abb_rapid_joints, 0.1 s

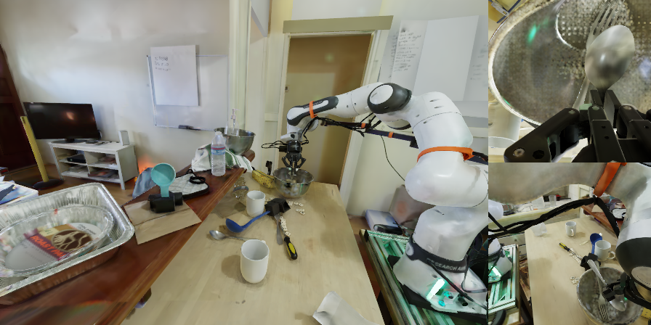R joints -77 46 37 -79 -6 90 -141, 430 -406 127, -10 55 -83, -99 -17 1, 12. Camera 419 598 529, 26 -90 -34, -96 -29 4
MoveAbsJ [-77.1,46.2,37.5,-79.1,-5.6,90.0,-141.1], vmax, fine, tool0;
g_MoveTo 11.5;

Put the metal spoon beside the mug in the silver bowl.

MoveAbsJ [-75.8,47.8,35.7,-77.2,-5.2,89.3,-142.8], vmax, fine, tool0;
g_MoveTo 0.3;
